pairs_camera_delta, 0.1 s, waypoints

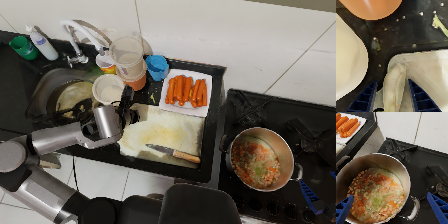R 463 210 630, -19 -51 84, 98 -20 9, 102. L -168 -3 931, 10 -17 98, 97 22 -6, 43. Camera 1026, 0 -36 -93

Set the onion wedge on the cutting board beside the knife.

L: position x=+1 y=+0 z=+0 rotation rx=+0.1 ry=+0.2 rz=-0.1 grip=-26
